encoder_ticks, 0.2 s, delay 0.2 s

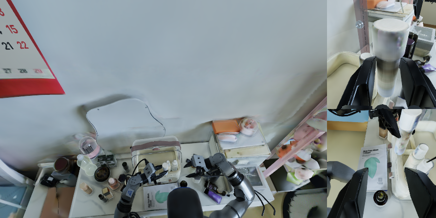R joints -62 -64 14 -17 54 50 70, 238 -49 272, -6 85 -52, 100 7 0, 42. L joints -29 50 11 -33 -56 51 -37, 271 56 240, 40 -91 -14, -91 -40 3, 26. Camera -64 76 1107, 65 -4 -76, -7 -100 -1
1340,1315,2202,1853,2665,2622,2846,42,1721,2612,2172,1677,1410,2630,1631,26

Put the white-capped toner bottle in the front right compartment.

1938,1380,1938,1737,2640,2328,2745,37,1721,2587,2124,1765,1520,2541,1627,0
